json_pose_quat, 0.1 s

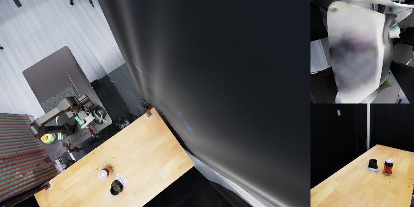R -42 213 174, -4 -14 -99, 6 -99 14, 76. Camera 369 606 1264, -15 9 -98, 53 85 0
{"arm": {"position": [-0.042, 0.213, 0.174], "rotation": [0.069, 0.997, 0.028, -0.020], "gripper": 0.076}}

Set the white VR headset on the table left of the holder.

{"arm": {"position": [-0.042, 0.213, 0.182], "rotation": [0.048, 0.998, 0.029, -0.023], "gripper": 0.036}}
